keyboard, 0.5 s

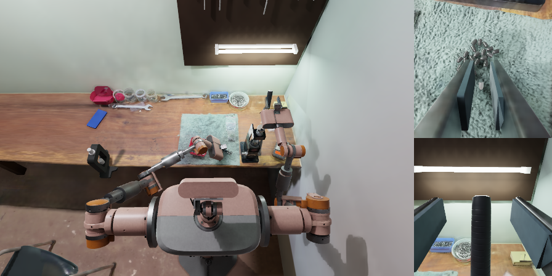R 331 877 713, -4 0 100, 100 -1 4, 55. L 116 1274 606, 61 79 12, 18 1 -98, 13. Camera 1301, 0 87 49, 100 0 0

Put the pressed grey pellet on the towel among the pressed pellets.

R> x1 L> a8 r24 s2 x1
